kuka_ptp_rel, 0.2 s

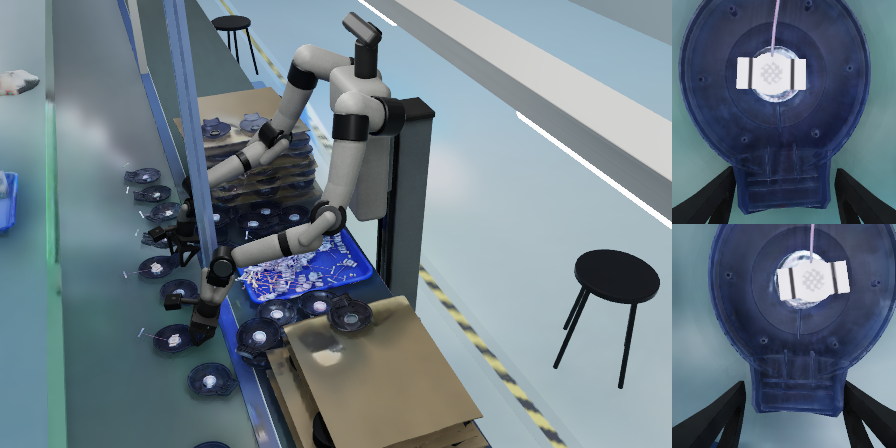R joints -17 9 -19 -67 11 57 -7, 569 -154 11, 32 10 -94, 31 -95 0, 61. L joints -18 17 -20 -69 17 54 -9, 567 200 14, 33 -12 -94, -30 -95 1, 61. Torso joints 709. Base. Camera 643 1531 1245, -27 -78 -56, -94 33 0

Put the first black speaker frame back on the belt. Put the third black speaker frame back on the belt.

R: PTP_REL {A1 0.12, A2 0.03, A3 0.00, A4 -0.85, A5 0.04, A6 0.41, A7 -0.03}
R: GRIP(62.1)
L: PTP_REL {A1 0.33, A2 0.57, A3 0.00, A4 -1.46, A5 0.27, A6 0.53, A7 0.27}
L: GRIP(62.2)
